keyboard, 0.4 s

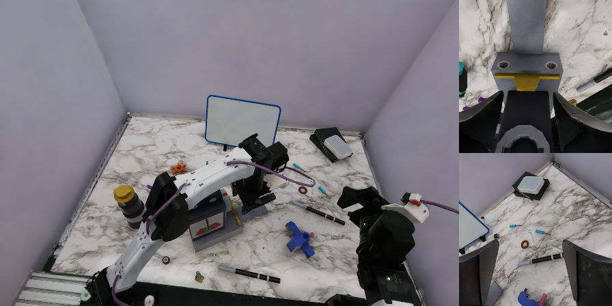R 385 584 314, 42 18 89, 78 42 -46, 87. L 61 695 361, 6 100 4, 41 1 -91, 66. Camera 810, 2 78 63, 100 -3 0

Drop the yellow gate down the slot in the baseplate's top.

L> x1
